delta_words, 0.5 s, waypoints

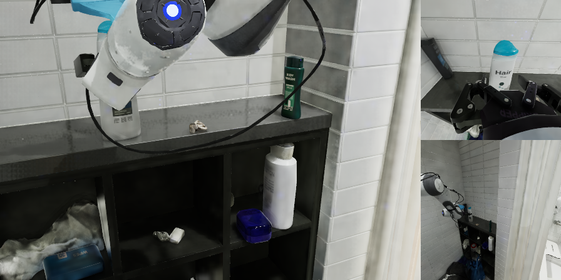R -171 122 683, -39 31 86, 91 0 41, 88. Camera 545, 0 36 93, 100 1 0

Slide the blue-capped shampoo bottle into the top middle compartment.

R left 9 down 3 away 16 tipaway 0
